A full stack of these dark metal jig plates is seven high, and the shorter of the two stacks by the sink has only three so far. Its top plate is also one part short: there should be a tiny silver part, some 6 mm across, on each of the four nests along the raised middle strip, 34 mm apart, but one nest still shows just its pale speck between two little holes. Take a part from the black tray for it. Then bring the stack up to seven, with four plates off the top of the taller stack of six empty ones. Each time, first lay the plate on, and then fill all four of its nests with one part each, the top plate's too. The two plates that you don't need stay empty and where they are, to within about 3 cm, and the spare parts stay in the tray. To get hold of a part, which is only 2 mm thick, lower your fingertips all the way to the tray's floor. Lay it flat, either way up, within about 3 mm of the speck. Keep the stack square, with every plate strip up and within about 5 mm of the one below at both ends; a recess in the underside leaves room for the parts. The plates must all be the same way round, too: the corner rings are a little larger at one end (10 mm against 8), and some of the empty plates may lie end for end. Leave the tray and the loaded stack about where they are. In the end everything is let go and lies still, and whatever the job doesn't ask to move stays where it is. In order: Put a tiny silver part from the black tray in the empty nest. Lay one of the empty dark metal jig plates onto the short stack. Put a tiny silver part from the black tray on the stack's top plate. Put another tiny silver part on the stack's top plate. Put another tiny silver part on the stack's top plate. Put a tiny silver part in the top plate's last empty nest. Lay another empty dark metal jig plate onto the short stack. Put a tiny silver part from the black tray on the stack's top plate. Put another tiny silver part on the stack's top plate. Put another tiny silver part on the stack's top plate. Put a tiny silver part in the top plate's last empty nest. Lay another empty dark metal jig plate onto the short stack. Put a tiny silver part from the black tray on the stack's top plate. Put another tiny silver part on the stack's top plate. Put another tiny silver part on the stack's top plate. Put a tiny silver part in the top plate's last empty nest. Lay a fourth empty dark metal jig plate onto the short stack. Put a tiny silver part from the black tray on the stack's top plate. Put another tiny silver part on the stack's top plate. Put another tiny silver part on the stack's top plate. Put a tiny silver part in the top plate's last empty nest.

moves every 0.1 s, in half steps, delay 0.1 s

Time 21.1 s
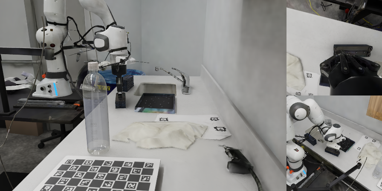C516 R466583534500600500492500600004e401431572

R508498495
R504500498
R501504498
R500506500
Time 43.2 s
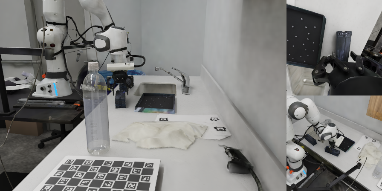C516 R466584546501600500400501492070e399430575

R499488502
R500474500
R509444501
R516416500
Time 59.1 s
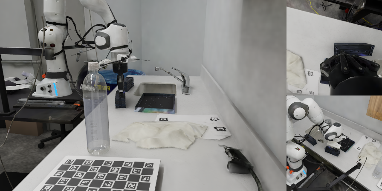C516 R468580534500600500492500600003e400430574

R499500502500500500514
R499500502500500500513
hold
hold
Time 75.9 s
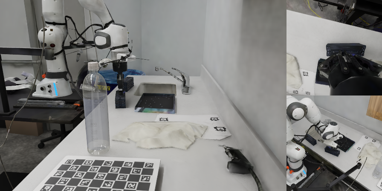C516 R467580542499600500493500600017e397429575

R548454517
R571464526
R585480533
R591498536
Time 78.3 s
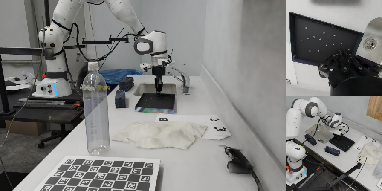C516 R517589560498600500491499600017e430449582

R509510501
R511508502
R511508502
R512508500
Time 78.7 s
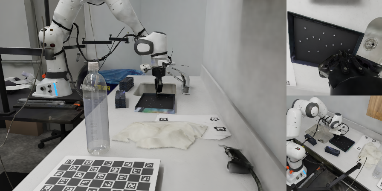C516 R517590560498600500491499600017e431450582

R510508499499504495500
R510508499499504495500
R510508499499504495500
R512508500499502495500
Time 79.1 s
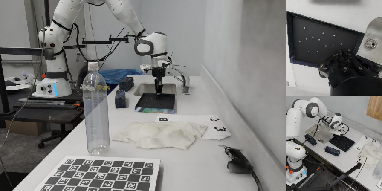C516 R517591560497600501492499600017e431450582

R512508500499502495500
R513508498499502495500
R513506498499502495500
R513506498499504495500
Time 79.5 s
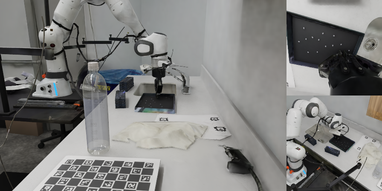C516 R517592560497600501491499600017e431450582

R513506498499504495500
R513506498499504495500
R510506499499502495500
R507504500
R503504499
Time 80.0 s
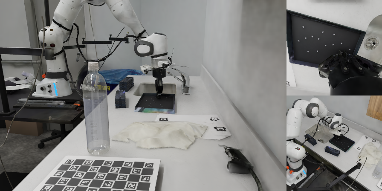C516 R518592560499600500493500600017e432451582

R500504500
R497504501
R497504501
R497504501
R497504501
R497504501
R497504501
R497504501
R497504501
R497504501
R497504501500500500482
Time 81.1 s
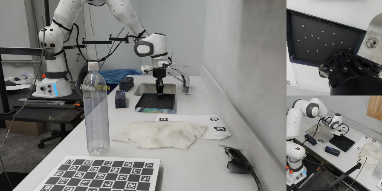C516 R519592560500600500493500600017e432451582

R497504501500500500482
R496504500500500500484
R496504495499500502495
R494504494499500502495
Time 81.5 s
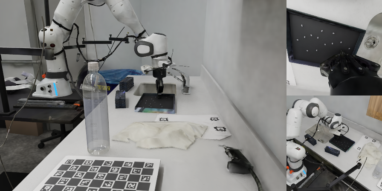C516 R519592560500600500493500600005e432451582

R494504494499500502495
R494504494
R494504494
R494504494
R494504494
R494504494
R494504494
R494504494
R494504494
R494504494
R494504494
R494504494
R494504494
R494504494
R494504494
R494504494
R494504494
R494504494
R494492494
R494482494
R474460493
R453440493
R424432494
R404426496
R394426497
R386430499
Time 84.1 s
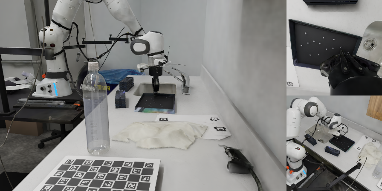C516 R512589560499600501494499600005e427446582

R382434499
R383438500
R383440500
R385440501
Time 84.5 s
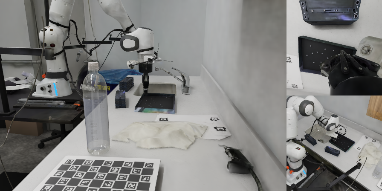C516 R498584559499600501494499600005e417438581

R388442500
R387444502
R390446504
R397450504
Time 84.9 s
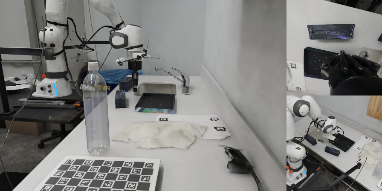C516 R483581558498600500494500600005e406432579

R420456506
R432466504
R442474503
R449482500
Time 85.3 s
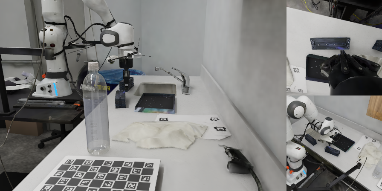C516 R472579559498600500494500600005e396429578

R455484497
R465482496
R478486494
R485490493
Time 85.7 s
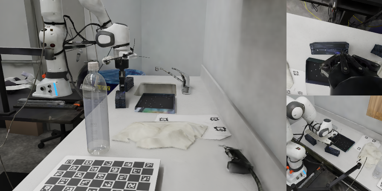C516 R467580560499600500494499600005e393428578

R491492492
R492490493
R493490491
R495490492
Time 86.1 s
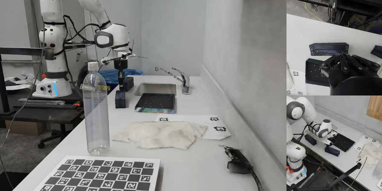C516 R466580560499600500494500600005e393428577

R495490492
R495490492
R495490492
R495490492
R497490493
R498490496
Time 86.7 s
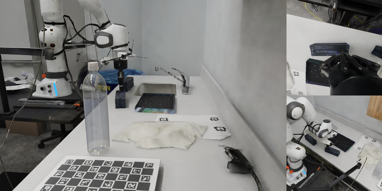C516 R466580559499600500494500600005e393428577

R498490499
R496494502
R496496502
R496500502
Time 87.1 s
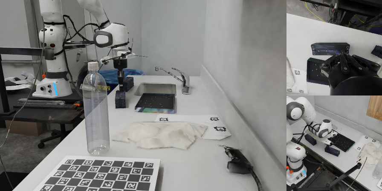C516 R466579559500600500493500600005e392428577

R497502501
R498504499
R500506500
R500506500
R500508500
R501508498
R501508498
R503508499
R503508499
R503508499
R503508499
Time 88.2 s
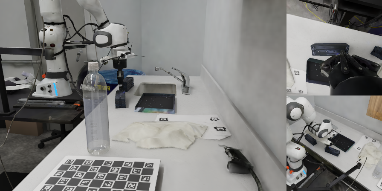C516 R465579559500600500492500600005e391427577

R503508499
R505506499
R507502500
R510500499
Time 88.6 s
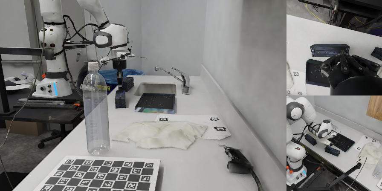C516 R464580559499600500492500600005e392428577

R510500499
R507500500
hold
hold
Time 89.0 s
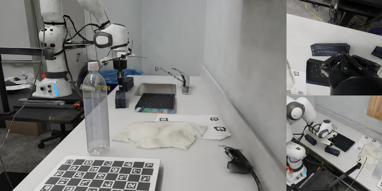C516 R465580559500600500493500600005e393428577

hold
hold
hold
R500500504500500500514
R500500504500500500513
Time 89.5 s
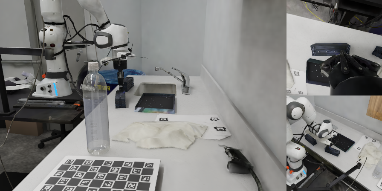C516 R466580558500600500493500600005e393428577

R500500504500500500512
R499500502
R499500502
hold
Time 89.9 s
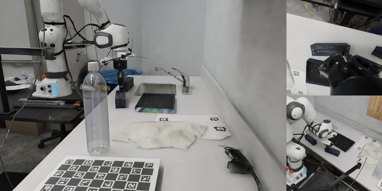C516 R466580559500600500493500600018e393428577

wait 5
R499488502
R499476502
R521464489
R540452475
R560460459
R570474446
R573492437
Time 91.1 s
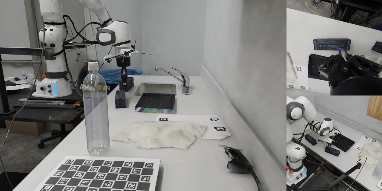C516 R472576557502600500493500600018e393428577

R576510431501500505500
R577520430500498507500
R579524431500498507500
R581524432500498507500
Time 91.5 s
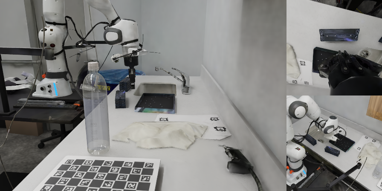C516 R484575549503600500494500600018e401431577

R584522434500498507500
R585522437502498508500
R586520438502498508500
R586520438503498507500
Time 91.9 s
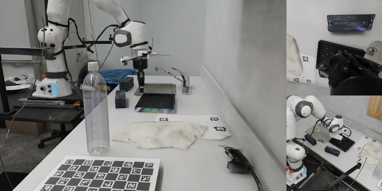C516 R495578541503600499494501600018e412436576

R586520438503498507500
R585524437503498507500
R584528438504498505500
R580528441
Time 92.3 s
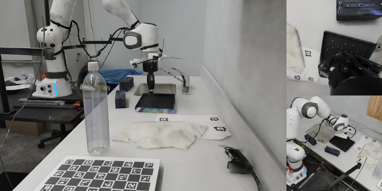C516 R507580533502600499493501600018e422443574

R560524454
R546528462
R536530470
R530530474
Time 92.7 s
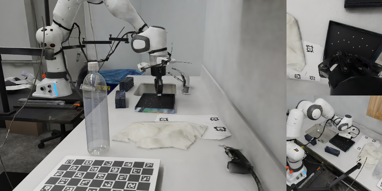C516 R516584527502600499493501600018e430450571

R524526475
R517518480
R509514485
R504512489
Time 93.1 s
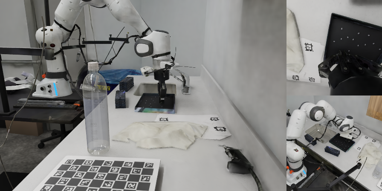C516 R520589525502600499493501600018e433454570

R501510491
R499506490
R499504490
R500502488
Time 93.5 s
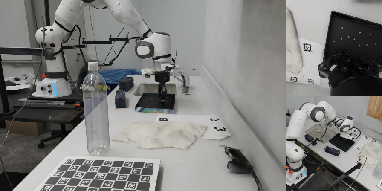C516 R520591525501600499493501600018e435456569

R500502488
R500500488
R500500488
R502500489
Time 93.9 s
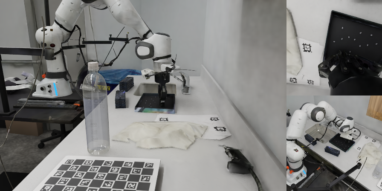C516 R520592525501600499493501600018e435456569

R502500489
R502502489
R502502489
R499502490
R498502492
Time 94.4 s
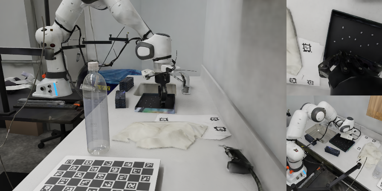C516 R520592525501600500493500600018e435456569

R497502493
R497504493
R497504493
R499504495
R499504495
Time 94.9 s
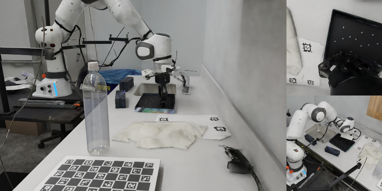C516 R520592525501600500493500600018e435457568

R498504496
R498504499
R497504501
R497504501
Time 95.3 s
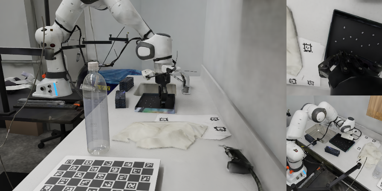C516 R520592524500600501493499600018e435457568

R497504501
R497504501
R497504501
R497504501
R497504501
R497504501
R497504501
R497504501
R497504501499500502482
R497504501499500502482
R499504502499500502484
R498504503499500502494
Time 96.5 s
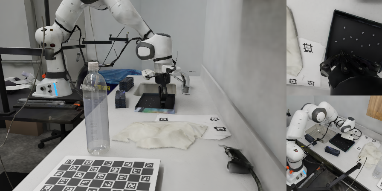C516 R520592524500600501493499600005e435457568

R498504503497500501495
R498504503497500501495
R498504503
R498504503
R498504503
R498504503
R498504503
R498504503
R498504503
R498504503
R498504503
R498504503
R498504503
R498504503
R498504503
R498504503
R498504503
R498504503
R498504503
R498490503
R498478503
R475456515
R449436527
R422430540
R404424547
R394424548
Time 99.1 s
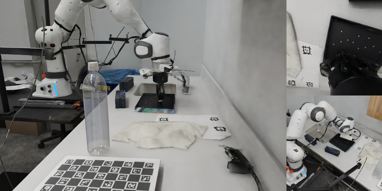C516 R516590527499600502493498600005e433454569

R415434537495500497495
R415440537494502494495
R412444538494502494495
R403444542494502494495
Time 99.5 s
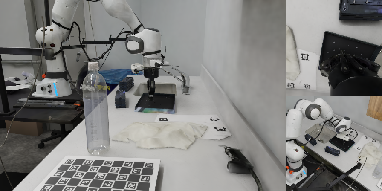C516 R504586532497600503492497600005e425445571

R421448534494502494495
R419446538492502493495
R416446538492502493495
R408446545492504493495
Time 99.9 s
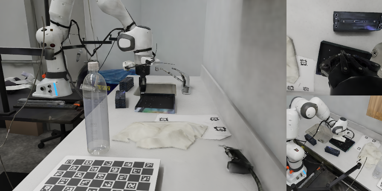C516 R493583537497600503491497600005e417439573

R424452538495504492495
R422452540495502492495
R417452541496502491495
R413454544495502492495
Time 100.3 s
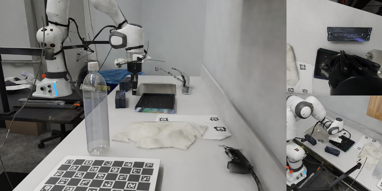C516 R483581542496600502492497600005e408434575

R425456539496502491495
R435464538496502491495
R444472534497502489495
R449478530496502491495
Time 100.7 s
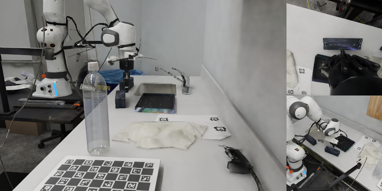C516 R473578546496600502492498600005e399430575

R456482527496502491495
R465482523496502491495
R480486518496502491495
R489490514496502491495
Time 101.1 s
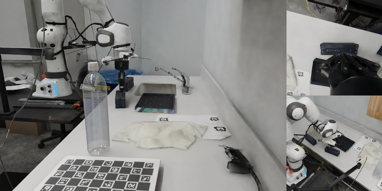C516 R467579549496600502492498600005e395429575

R496494511496502491495
R498494511496502491495
R499492509496502491495
R500492507498502492495
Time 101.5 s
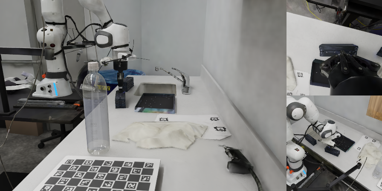C516 R465580550497600501492498600005e395428575

R502490508498502492495
R503490507498502492495
R503490507498502492495
R503490507497502493495
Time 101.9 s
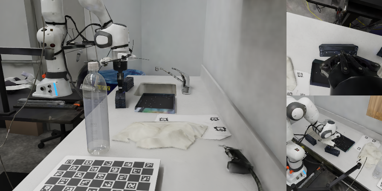C516 R465580550497600501492499600005e395428576

R500490507499504495495
R499490506
R498490503
R497490501
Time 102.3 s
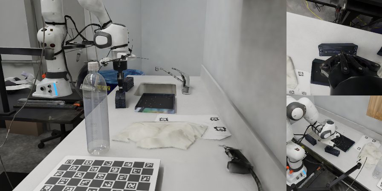C516 R466580550499600500493500600005e394428576

R498494499
hold
R498502499
R500506500
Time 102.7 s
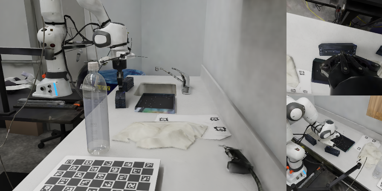C516 R466579551501600500493500600005e392428576

R500508500
R501508498
R501508498
R503510499
R503510499
R504510498
R504510498
R504510498
R504510498
R504510498
R503506499
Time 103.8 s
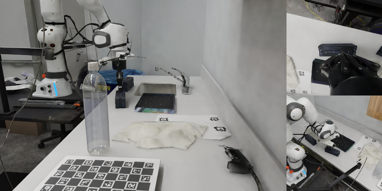C516 R465580551500600500493500600005e393428576

R504504500
R506500501
R506498501
R506498501
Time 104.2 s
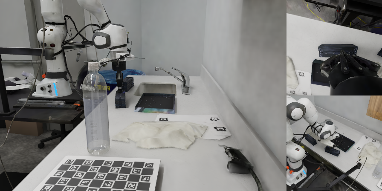C516 R465581550500600500493500600005e394428576

R503498502
hold
hold
hold
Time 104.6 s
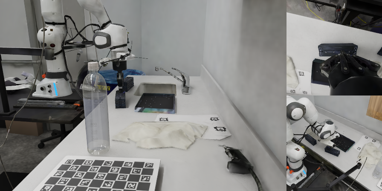C516 R466580551500600500494500600005e394428576

hold
hold
R498500499500498500514
R498500499500498500513
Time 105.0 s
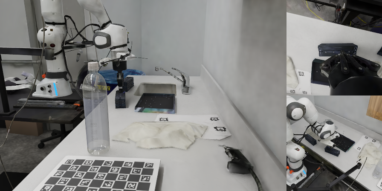C516 R466580551500600500493500600005e394428576

R498500499500500500512
hold
hold
hold
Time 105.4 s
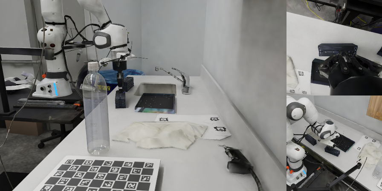C516 R466580551500600500493500600018e394428576

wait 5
R500486500
R499474502
R500462519500488500540
R500452535500476500540
R500452563499462502540
R498458585499456502540
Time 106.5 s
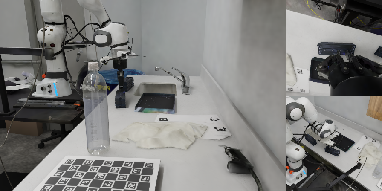C516 R467578553500600501488499599034e391428576

R496468581500460500538
R491478585498460499529
R488484586498458499520
R487488576497464501511
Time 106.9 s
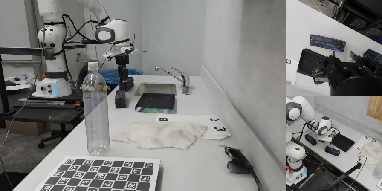C516 R468574565500600501469499595070e387427578

R488488582497460501500
R491490585497454501500
R489490568497462501500
R491490574498460499500
